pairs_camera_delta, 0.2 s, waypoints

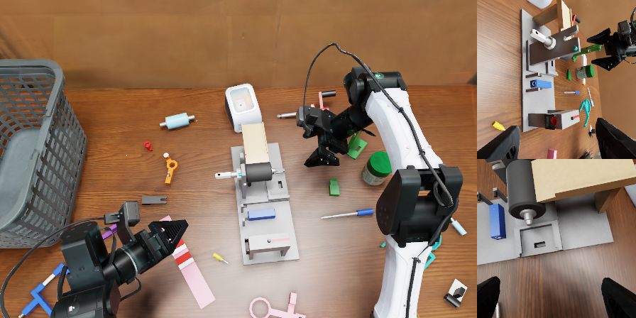R 176 -26 827, -57 44 69, 7 -82 57, 85. L -129 147 678, 64 -35 69, 53 -45 -72, 60. Camera 866, -1 -48 -88

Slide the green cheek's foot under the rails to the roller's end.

R: position x=+33 y=-26 z=+9 rotation rx=+1.6 ry=+2.9 rz=+7.1 grip=+1 | L: position x=+0 y=+0 z=+0 rotation rx=+0.0 ry=+0.1 rz=+0.0 grip=-1
